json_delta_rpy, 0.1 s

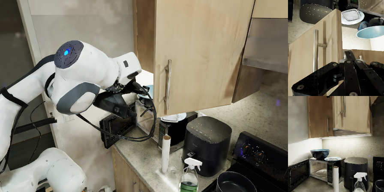R 297 -161 719, 81 16 -56, -18 98 1, 1. Camera -134 -590 986, 65 64 -42, 70 -71 0

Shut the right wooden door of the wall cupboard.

{"arm": {"position": {"x": 1.6, "y": -9.1, "z": -0.7}, "rotation": {"roll": 0.1, "pitch": 0.0, "yaw": 1.0}}}
